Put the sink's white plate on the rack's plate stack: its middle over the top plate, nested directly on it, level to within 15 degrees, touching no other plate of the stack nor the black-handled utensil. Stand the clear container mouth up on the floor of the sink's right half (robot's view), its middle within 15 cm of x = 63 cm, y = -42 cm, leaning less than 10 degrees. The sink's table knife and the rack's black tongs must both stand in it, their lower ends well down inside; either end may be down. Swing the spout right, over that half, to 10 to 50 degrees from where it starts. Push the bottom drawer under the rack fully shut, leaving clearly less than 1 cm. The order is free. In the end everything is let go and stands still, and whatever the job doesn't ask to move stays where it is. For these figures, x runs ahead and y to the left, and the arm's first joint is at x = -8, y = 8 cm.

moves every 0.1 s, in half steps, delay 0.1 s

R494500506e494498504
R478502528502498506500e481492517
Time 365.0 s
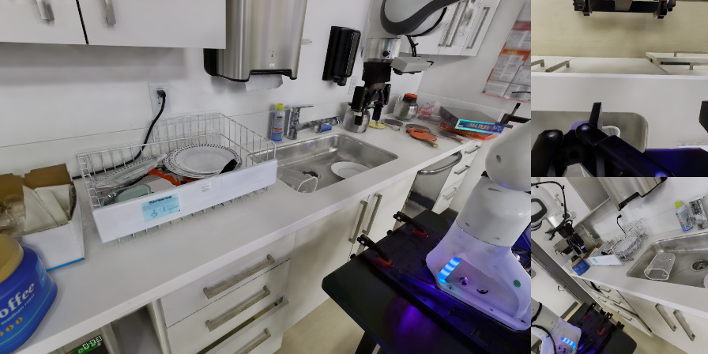C530 R582558432506600493422500437089e650465344

R454504560505496514500e463486537
R427508600508494522500e438480563
R410516641508494527500e415476592
R399528680512492533500e395478624
R396540716517494535500e385486653
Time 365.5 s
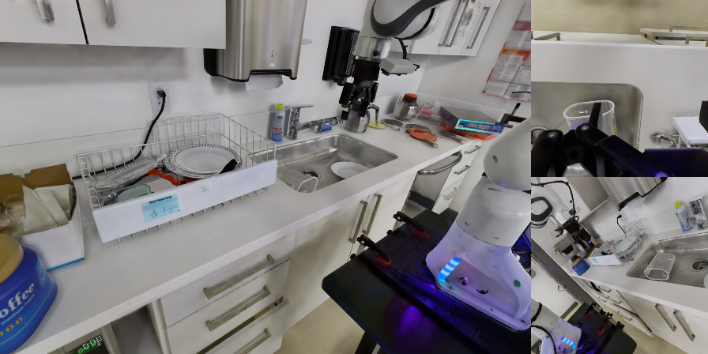C530 R572558445495600499424495436089e644463351

R404554746521496535500e385500677
R421568766525498534500e392520696
R446556696518498523500e425522652
R467566705522502520500e435538655
R486570720528506522500e447552658
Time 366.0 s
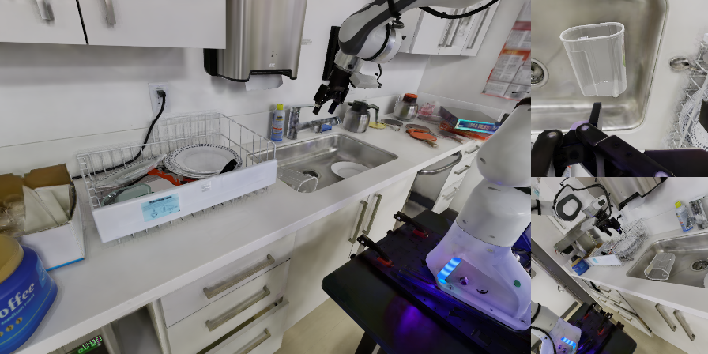C530 R559568485475596513426489434089e627464378

R512580744536512521500e458570670
R542600748536516519500e471586677
R565612730533518514500e482598672
R575610701531520510500e493600653
R574596667528518504500e501594626
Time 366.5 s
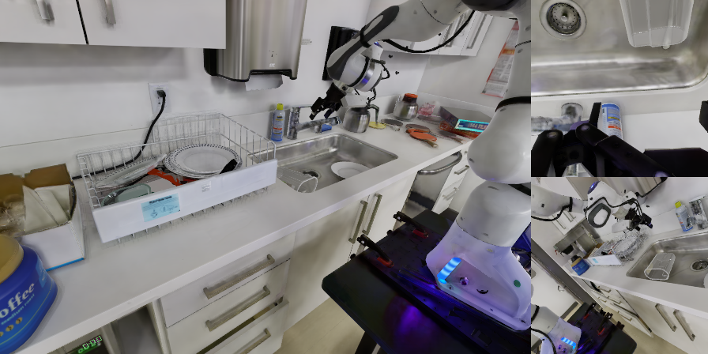C530 R569587528468587537419495442089e621476406

R562574628522516502500e505580596
R538546587516510503500e505556564
R516518553512504503500e505534536
R500500530508500503500
R495490516506498502500
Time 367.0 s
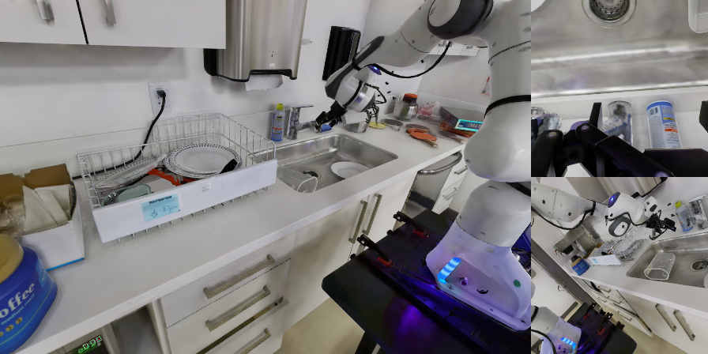C530 R578598544471583547415500448089e621487420

R495488510
R498492506
R500494504
R500496504
hold
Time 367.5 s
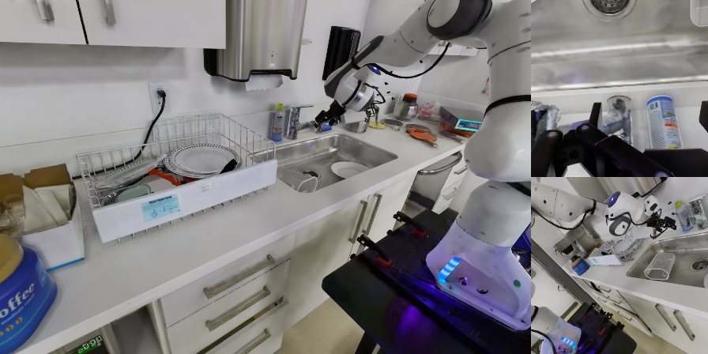C530 R577597545470582548415500447089e621487421

hold
hold
hold
R523504518500500500460
R545506539500500500460
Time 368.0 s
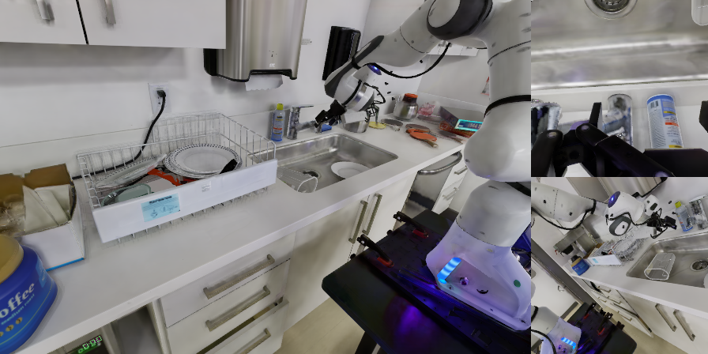C530 R577597545470582549415500447088e622488421

R558508548500500500460
R564512557498500502460
R561514562496498502460
R550512558494498502469
R547508565494496502479
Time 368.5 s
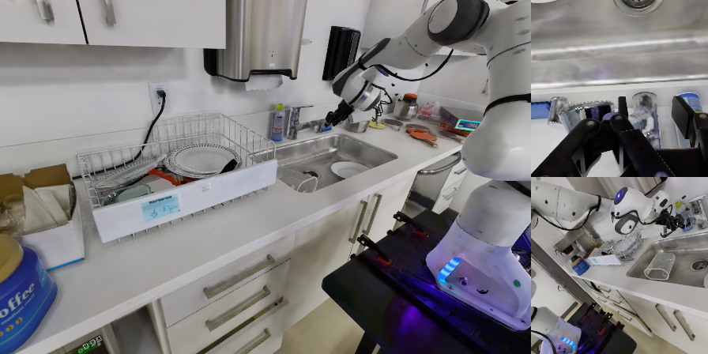C530 R589597554471581551414502448041e626491425

R547508571496496500489
R549508569
R554510578
R554512580
R550512579
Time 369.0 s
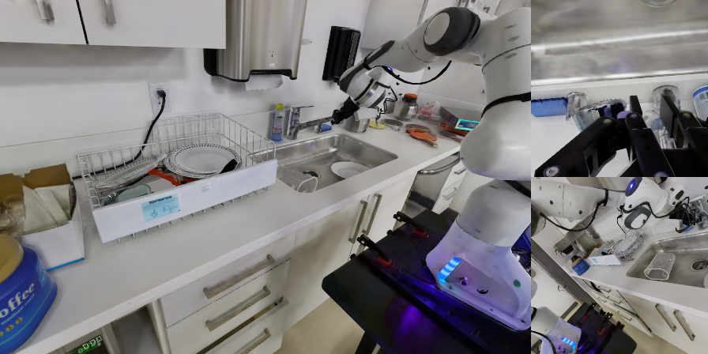C530 R598597567469581550415499448025e629498430

R538512559
R532512552
R525512544496498496500
R521512541496498496500
R521512537496500496500
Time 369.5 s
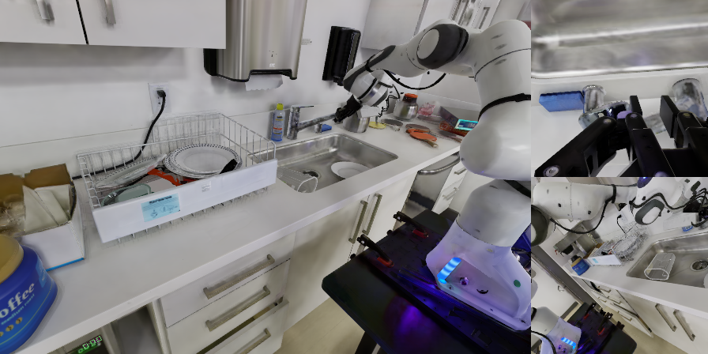C530 R603597575468580550415500447025e631505435

R520512533494500496500
R518512527494500496500
R518512525494500496500
R518512523494502494500
R520512521494502494500
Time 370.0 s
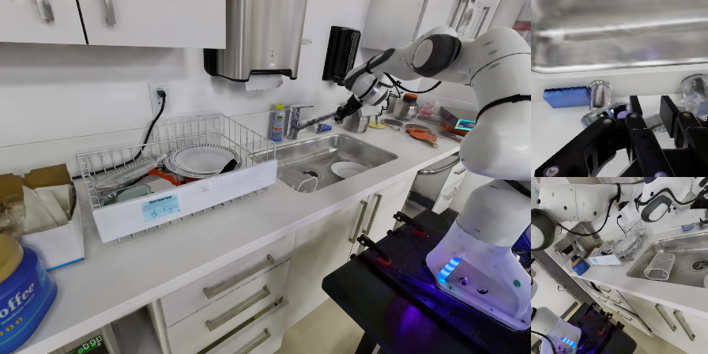C530 R605597581468580551416500446025e631510437

R517512515494502494500
R513512509494502496500
R510512505494502496500
R508510501492502497500
R508510497492502495500
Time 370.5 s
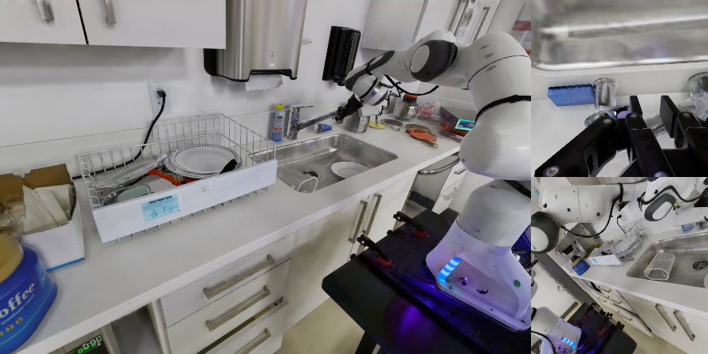C530 R606597583468580551416500446025e632513439

R508510497492502495500
R506510498494502496500
R500506498
R498504498
hold
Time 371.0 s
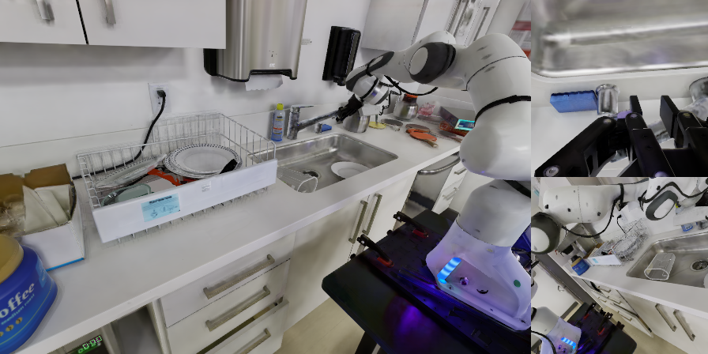C530 R608598583469582549415500447025e632514439

hold
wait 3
R498502498e500498500
R495510492498500496500e498498500
R491524485494500494500e496500500
R486542473489500491500e492502501
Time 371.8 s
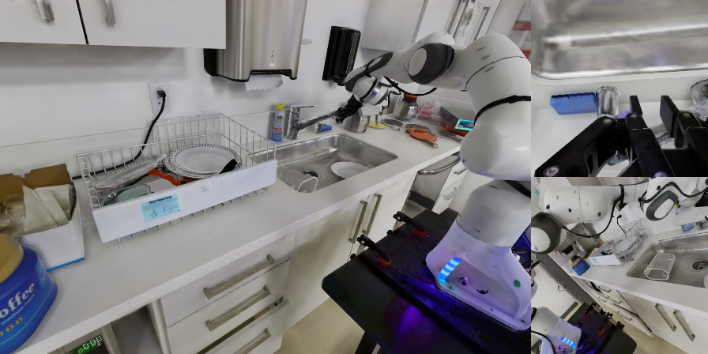C530 R607599583471583548415500447025e631515439

R481558461485500487500e490504501
R480572451481500481500e488504501
R482582441478500478500e486502499
R485590433478502476500e484500499
R489594427478502472500e482500497
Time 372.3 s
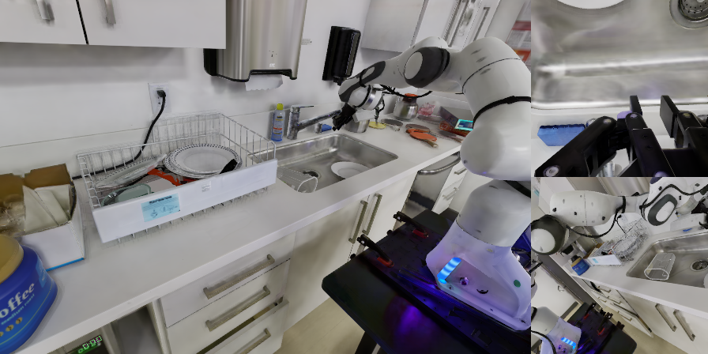C530 R604611577480590539415504447025e629517440

R492596420480504467500e482498497
R496594418481504465500e480498497
R500590416483504465500e480496495
R504586415485504463500e480496495
R508580419489504463500e480496495
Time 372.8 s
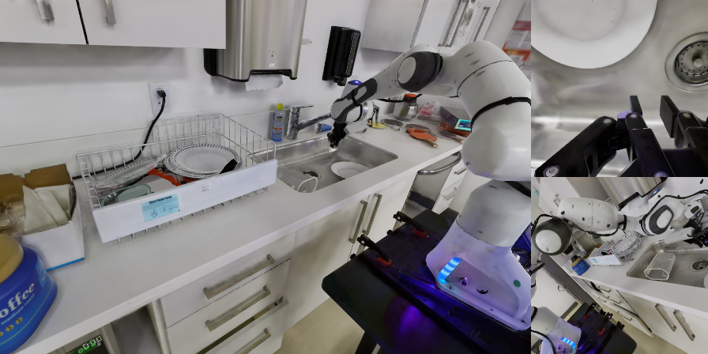C530 R603630564502596528417517447025e625520440

R510574423493502462500e480496495
R511568427497502464500e480496495
R511560433502500468500e480494495
R509552437504498470500e480494495
R508544443504498474500e482492495
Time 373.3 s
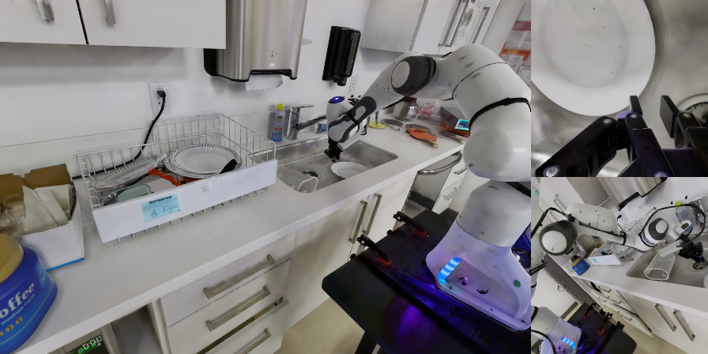C530 R607645552529592526424539449025e621523440

R504536448504496476500e484492495
R501528454505496480500e486490495
R499522460505496486500e488490495
R495516464503496490500e490488495
R496510470502498494500e494486494
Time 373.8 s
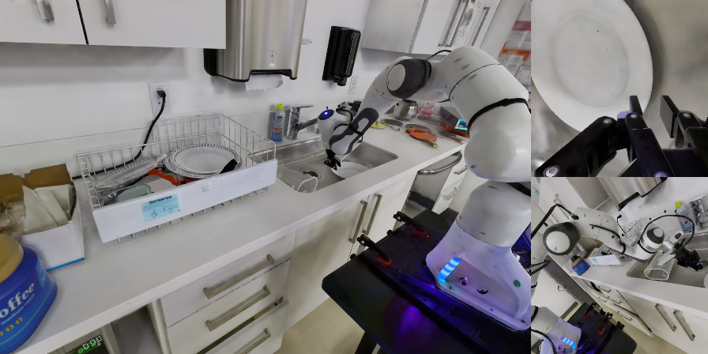C530 R609651548541586531431552450025e619524440

R494504474e496486496
R490502477
R490500477
R488500477
R490500479
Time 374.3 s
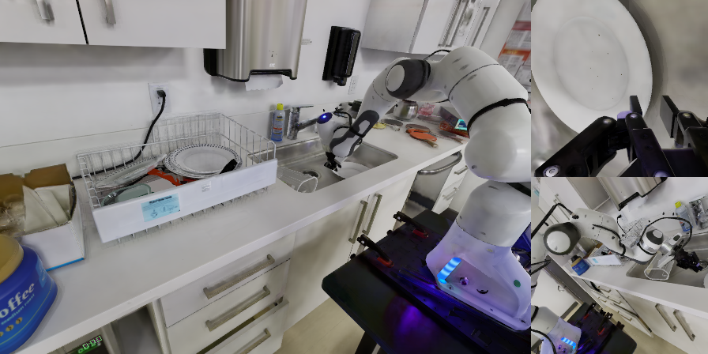C530 R609653546543584532432554450025e618524440

R493496482
R495492488
R498490494
R500492498
hold
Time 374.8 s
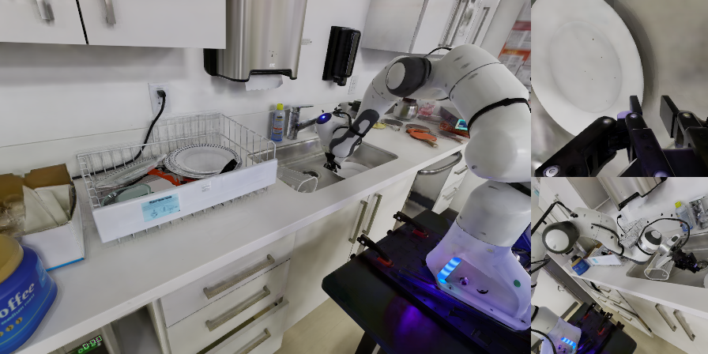C530 R608652544543584532432554449025e617523440

hold
R498506502
R498506502
R498506504
R498504504
R498504504
R498504504
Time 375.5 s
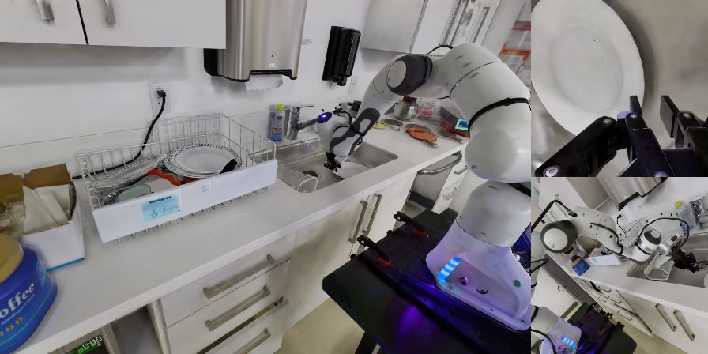C530 R609651544543585531432553449025e618522439

R498504504
R496504504
R498504504
R498504504
R498504502
R498504504
R500504504
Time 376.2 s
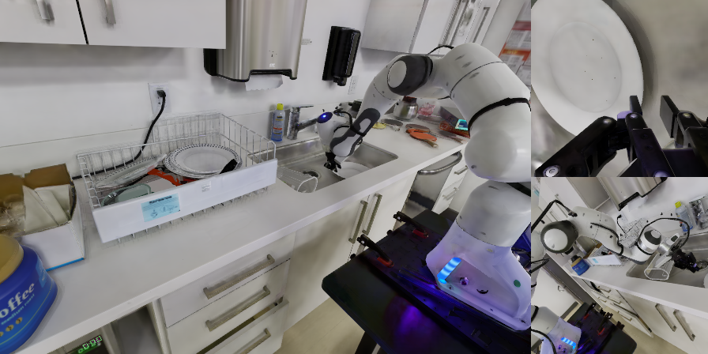C530 R608652544542585531432553449025e618522440

R500502504
R500500504
R500500506
R500500504
R500500504
hold
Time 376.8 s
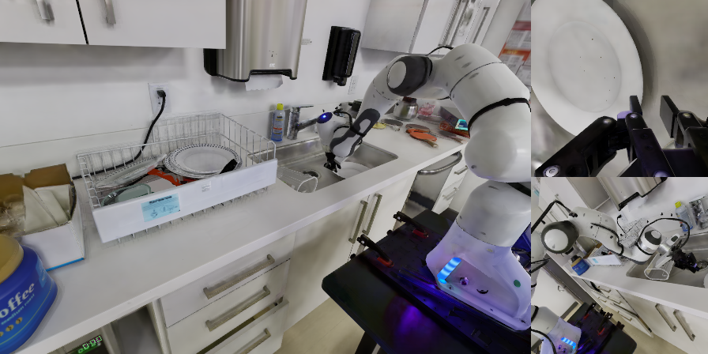C530 R608652544542585532432553449025e618523440

hold
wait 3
R508520505
R517540513
R523556518
R526562522
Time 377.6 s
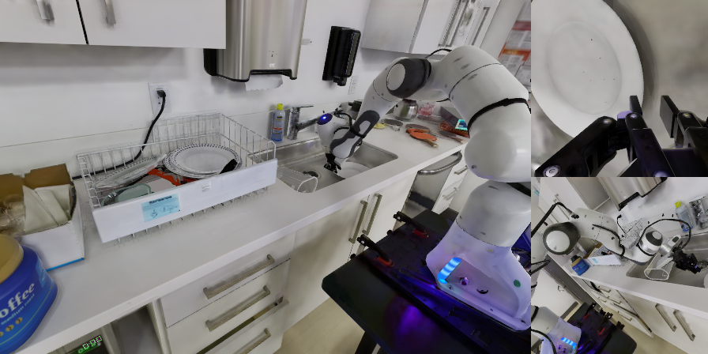C530 R609654545543585531432553450025e618525440

R520552523
R516542525
R514530525
R512522523
R509516519
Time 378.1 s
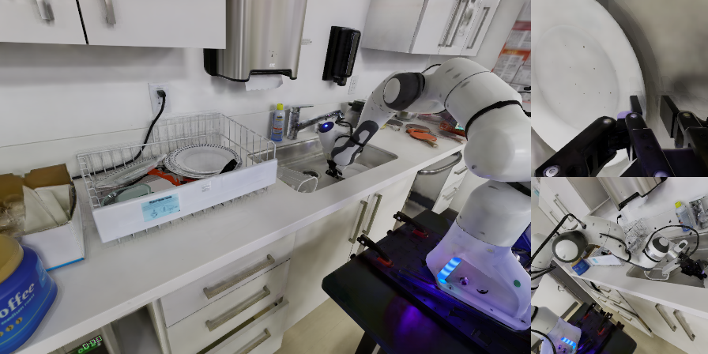C530 R614663547543585531431553450025e620534442

R509514517
R509512515
R511512515
R511512513
R509512511
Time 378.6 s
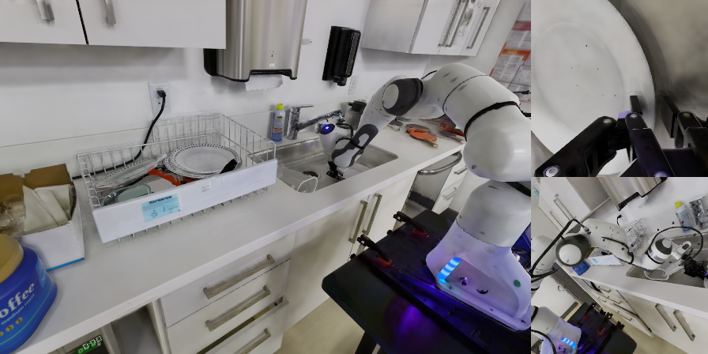C530 R616666550543585531432553450025e621538443

R505508510
R500506506
R498504504
R498504502
hold
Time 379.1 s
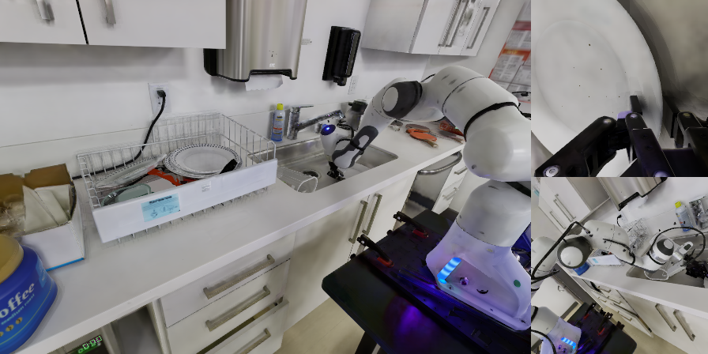C530 R617667551543585532432553450025e621540443

hold
hold
hold
R500504498
R500504496
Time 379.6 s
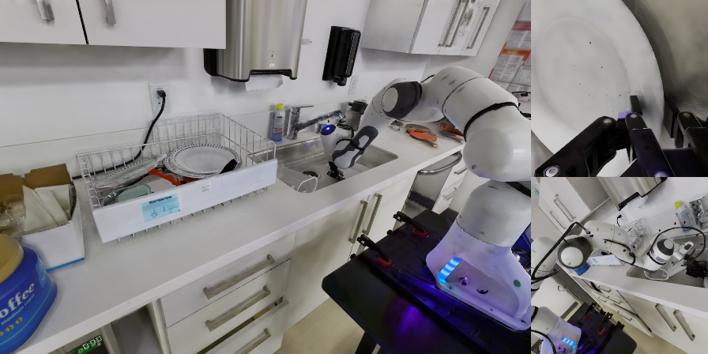C530 R617667551542585532432553449025e621540443

R500504496
R500504496
R500502496
R500502496
R500504496
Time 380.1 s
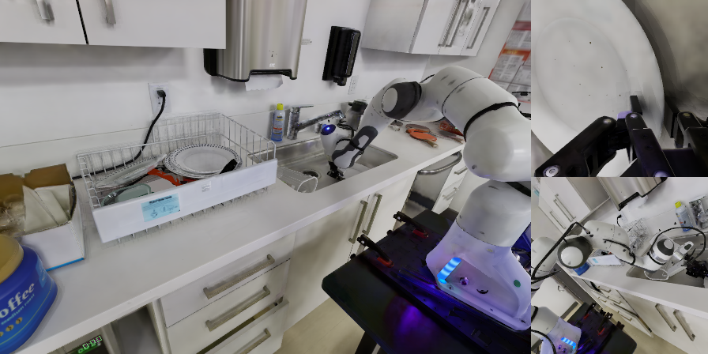C530 R617667551543585532432553449025e621540443

R500500496498500500475
R500496496498500500475
R500488498500500500478
R500484494498500500480
R500468496500500498480
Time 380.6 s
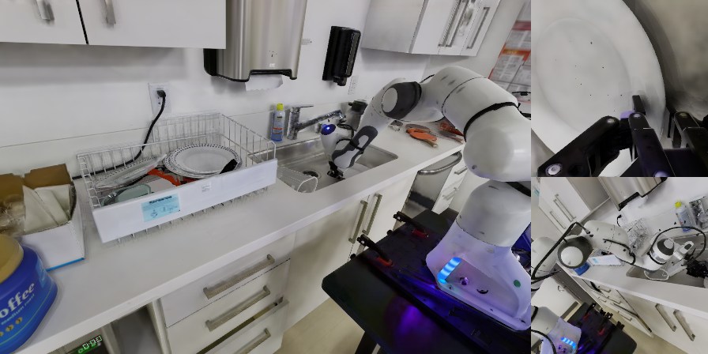C530 R617666552543585532432553449020e621540443

R502452496500500498480
R504436498
R506426494500500496490
R507418489500500496482
R509416485500500494484
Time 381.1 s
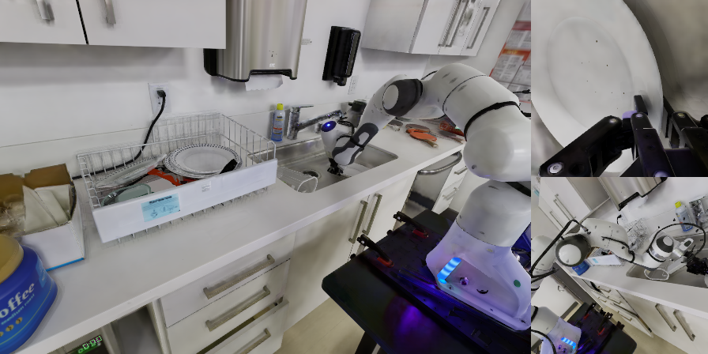C530 R617660554542584534432554450015e621536443

R509408481501500490485
R508402477503500488487
R504390474507500481488
R502378470510502477490
R491366453516502473493
